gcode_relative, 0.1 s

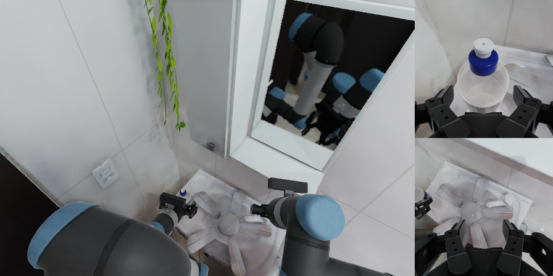R 307 -230 337, 44 -8 -89, -41 -90 -12, 54. L 546 -17 111, 63 -48 -61, -61 -80 1, 85. Camera 91 36 958, 66 -23 -72, -33 -94 0

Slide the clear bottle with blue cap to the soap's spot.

T1 G91 G1 X0.0 Y0.0 Z0.0 A0.0 B0.0 C0.0 S54.0
T2 G91 G1 X-8.8 Y6.5 Z9.4 A0.0 B0.0 C0.0 S85.0
